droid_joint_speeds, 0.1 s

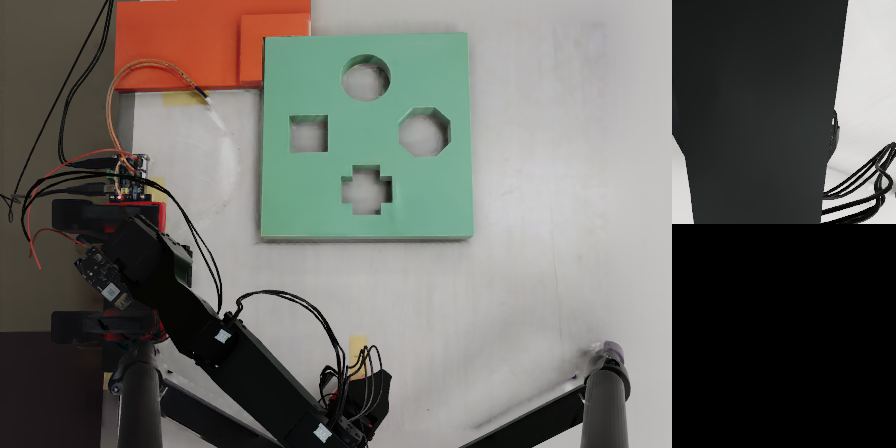R joints 40 48 -60 100 1, 152 -118 54, 4 -1 -100, 62 78 1, 50. Camera 170 -44 542, -6 15 -99, 100 -1 -6

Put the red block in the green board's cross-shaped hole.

[0.00, 0.13, -0.09, 0.01, 0.00, 0.33]
